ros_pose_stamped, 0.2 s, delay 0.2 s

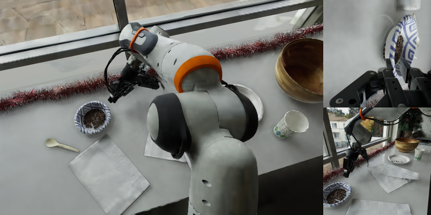R 576 274 60, -49 63 -60, -37 48 80, 20. Camera 144 92 826, 45 -2 -89, -5 -100 1
pose: {position: {x: 0.5760, y: 0.2743, z: 0.0604}, orientation: {x: 0.291, y: -0.846, z: -0.422, w: 0.146}}
gripper: {position: 0.0196}

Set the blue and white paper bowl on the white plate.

pose: {position: {x: 0.5500, y: 0.3094, z: 0.0237}, orientation: {x: 0.289, y: -0.850, z: -0.418, w: 0.140}}
gripper: {position: 0.0201}
